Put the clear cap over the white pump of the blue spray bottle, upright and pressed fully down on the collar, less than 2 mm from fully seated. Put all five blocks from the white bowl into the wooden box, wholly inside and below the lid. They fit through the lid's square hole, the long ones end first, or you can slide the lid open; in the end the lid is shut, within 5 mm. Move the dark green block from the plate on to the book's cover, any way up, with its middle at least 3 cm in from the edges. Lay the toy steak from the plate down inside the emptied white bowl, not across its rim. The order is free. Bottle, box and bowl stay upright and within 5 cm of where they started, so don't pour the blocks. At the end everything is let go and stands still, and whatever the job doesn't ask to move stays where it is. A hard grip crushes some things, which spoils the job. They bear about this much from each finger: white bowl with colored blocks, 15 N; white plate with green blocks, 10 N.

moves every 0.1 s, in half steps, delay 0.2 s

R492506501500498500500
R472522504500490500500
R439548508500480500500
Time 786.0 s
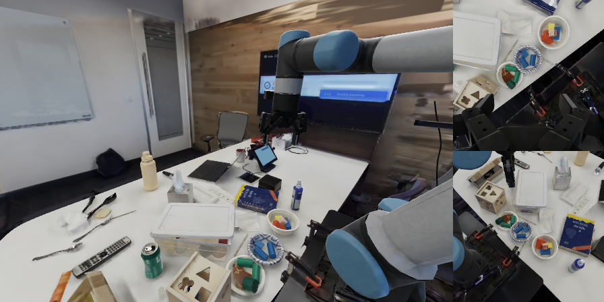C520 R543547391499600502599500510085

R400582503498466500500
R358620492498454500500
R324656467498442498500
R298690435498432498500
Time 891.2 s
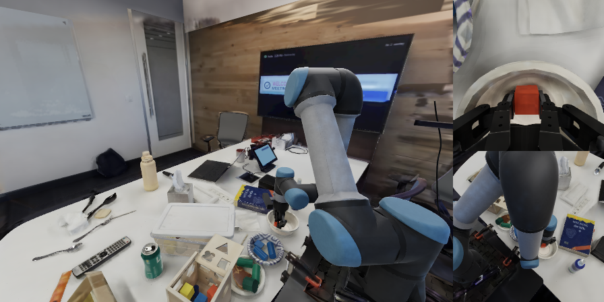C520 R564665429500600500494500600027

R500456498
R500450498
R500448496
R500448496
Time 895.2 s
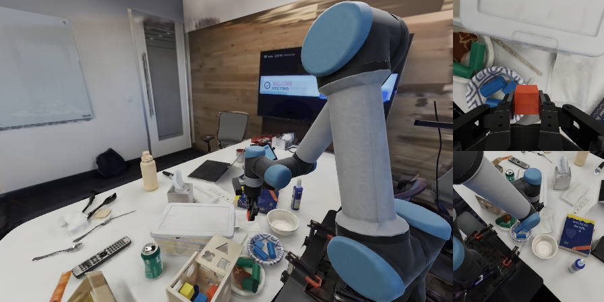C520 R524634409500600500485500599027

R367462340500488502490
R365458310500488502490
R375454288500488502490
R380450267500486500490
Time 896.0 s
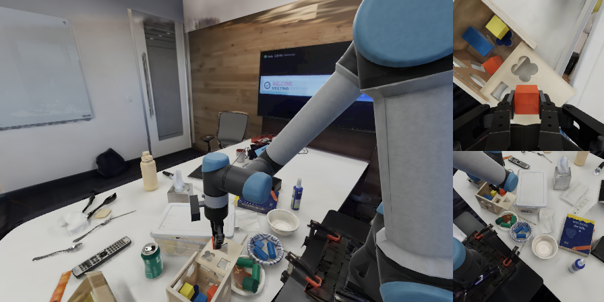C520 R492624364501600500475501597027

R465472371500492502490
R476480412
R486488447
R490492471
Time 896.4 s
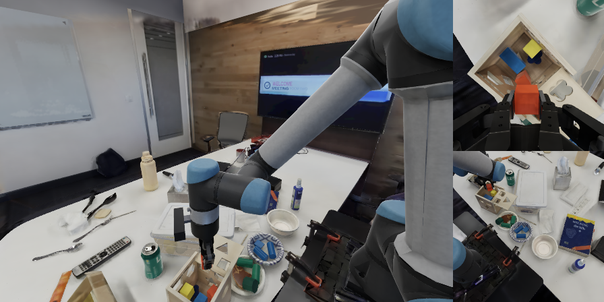C520 R486620345500600500472500596027

R493494485
R495496492
R494496496
R494496498
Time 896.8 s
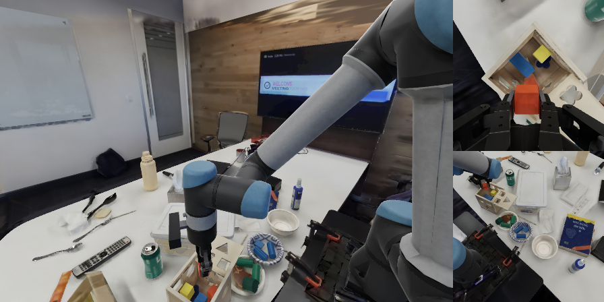C520 R486620341500600500471500596027

R496498498
hold
hold
hold
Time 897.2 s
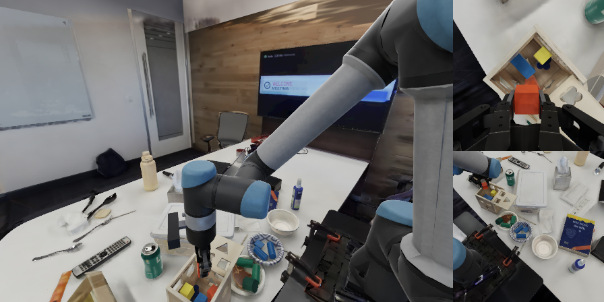C520 R485619340500600500471500596027

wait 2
R494534504500504500490
R483608507500512500490
R481682509500520500490
R486702505500522498490
R496666504500518498490
R502612500500514498490
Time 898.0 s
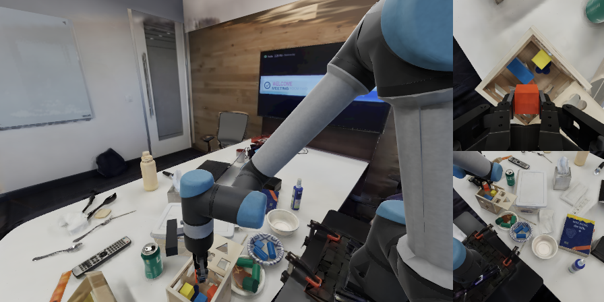C520 R483629341499600500474500597027

R506566498500508498490
R508536499
R508520499
R508512499
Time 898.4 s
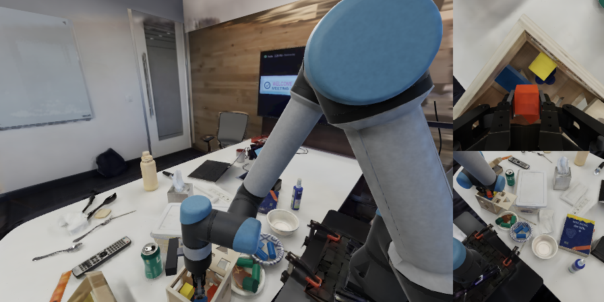C520 R482644341499600500480500598027

R506508498
R504504498
hold
hold
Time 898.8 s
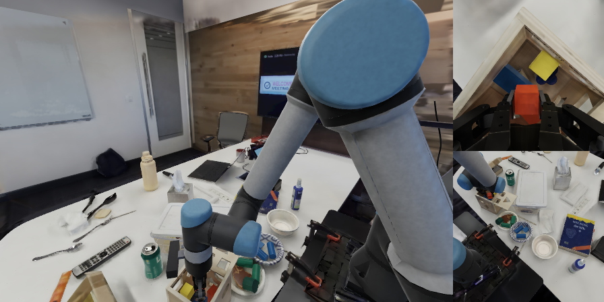C520 R482646341500600500481500598027

hold
R500498500500500500514
R500498500500500500509
R500498500500500500509
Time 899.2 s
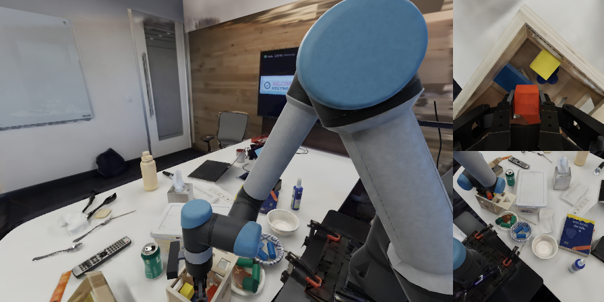C520 R483647341500600500481500598027

R500498502500500500509
R498498502500500500505
hold
hold
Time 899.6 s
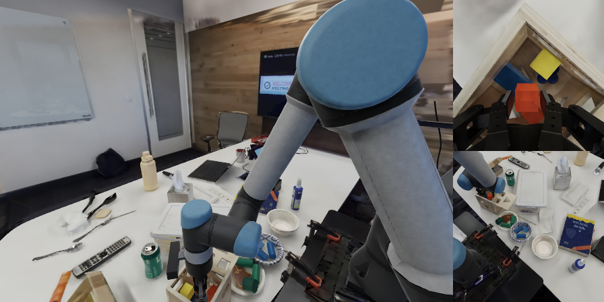C520 R483647341500600500481500598036

R498496502
R498498502
R498498502
hold
R498466502
R502404500
R506374498
R506388498
R506420498
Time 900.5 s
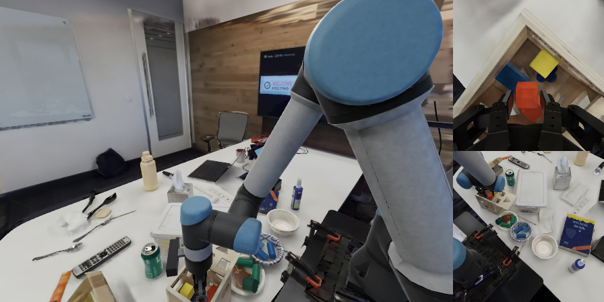C520 R483642341500600500481500598036

R504454498
R504478498
R502490500
hold
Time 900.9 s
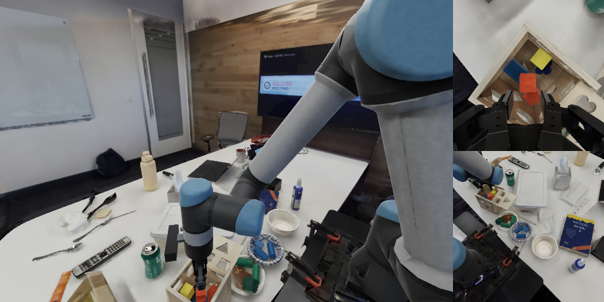C520 R483631341500600500481500598036

hold
R500504500
R500506500
R500506500
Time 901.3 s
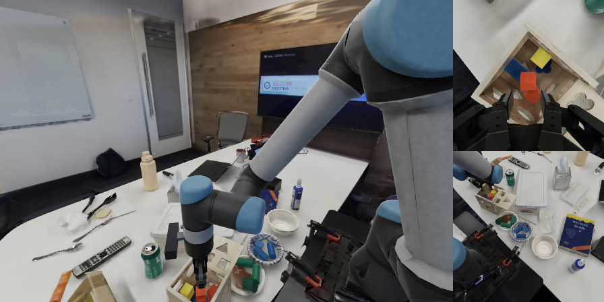C520 R483630341500600500481500598036

R500504500
R500504500
hold
hold
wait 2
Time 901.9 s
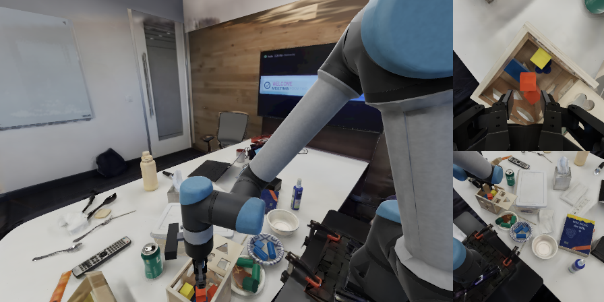C520 R483630341500600500481500598036

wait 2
R507498509500508500500
R524494530500530500500
R548490556500560500500
R570484579500590502500
R588482593500608502500
R592482591500612502500
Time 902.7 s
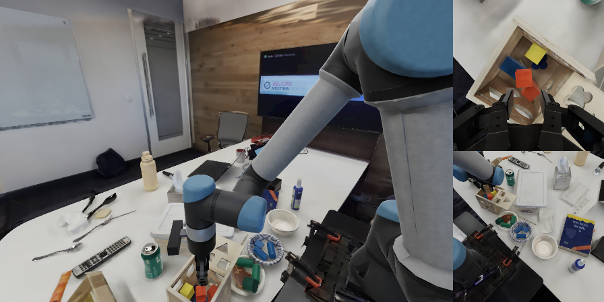C520 R485630343500600500488500599036

R579486572500594500500
R557490548500566500500
R534494527500540500500
R519496513500520500500
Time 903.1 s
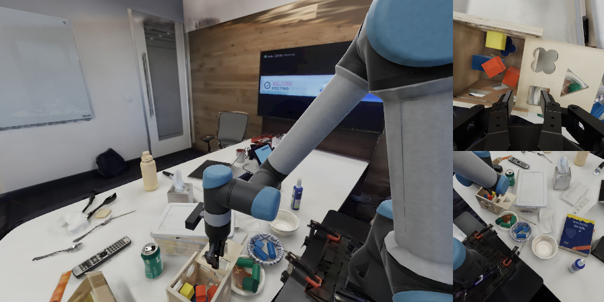C520 R496628355500600500535500594036

R510496507500510500500
R506496502
R504496500
hold
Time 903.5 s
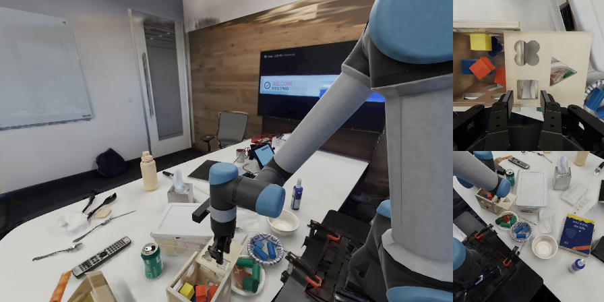C520 R499628357500600500547500588036

hold
hold
hold
hold
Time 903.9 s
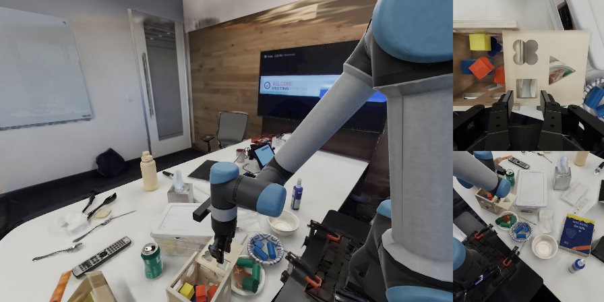C520 R499627357500600500547500588036

hold
R498510500500498500463
R500520502500500500463
R500528502500500500463
R502536502
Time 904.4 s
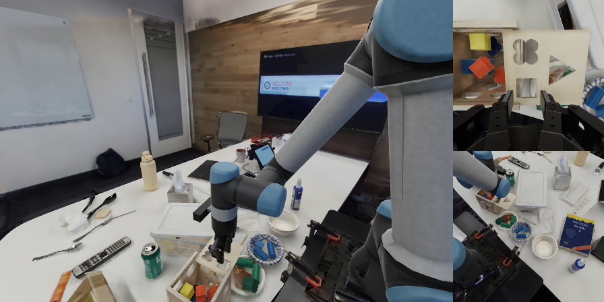C520 R499627357500600500547500588036

R502540502500500500477
R502542502500500500492
R500536500
R500532498
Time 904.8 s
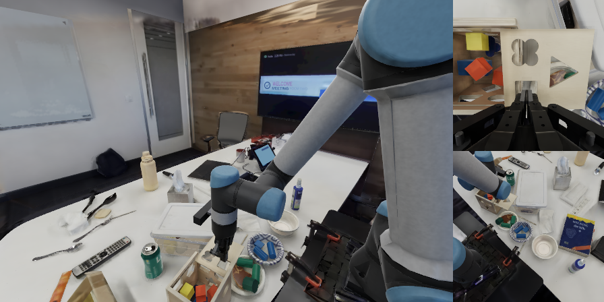C520 R499631357500600500547500588001

R498524496
R497518492
R491512483
R486508473
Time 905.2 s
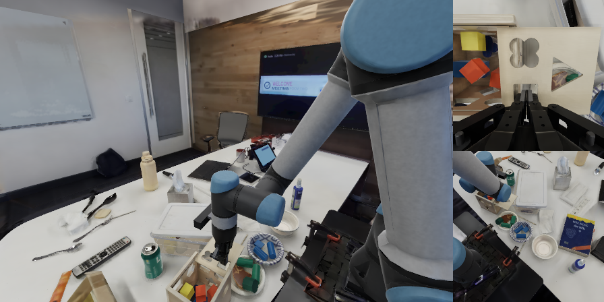C520 R499634357500600500547500588001

R481506465
R475504460
R475502462
R475502460
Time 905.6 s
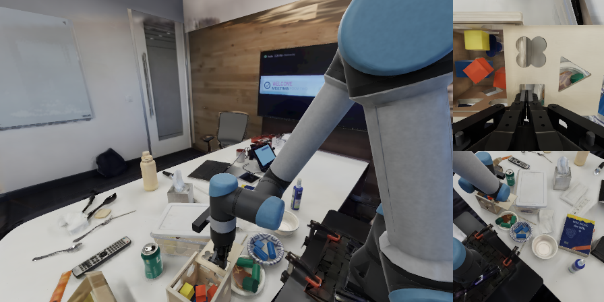C520 R498635355500600500547500588001

R473502460
R473502458
R473502458
R475502460
